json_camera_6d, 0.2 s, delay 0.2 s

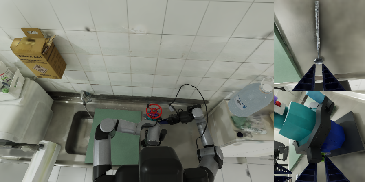R 173 236 1130, -91 20 36, 34 -11 93, 17. L 87 419 1051, -2 62 78, 98 16 -10, 16. Camera 1170, -1 -48 -88
{"right": {"position": [0.173, 0.236, 1.130], "rotation": [-0.230, -0.973, -0.034, 0.344, -0.114, 0.932], "gripper": 0.017}, "left": {"position": [0.087, 0.419, 1.051], "rotation": [0.183, -0.767, 0.615, 0.983, 0.157, -0.097], "gripper": 0.016}}

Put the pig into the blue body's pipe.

{"right": {"position": [0.172, 0.236, 1.130], "rotation": [-0.231, -0.972, -0.034, 0.345, -0.114, 0.932], "gripper": 0.032}, "left": {"position": [0.087, 0.419, 1.051], "rotation": [0.183, -0.768, 0.614, 0.983, 0.157, -0.097], "gripper": 0.016}}
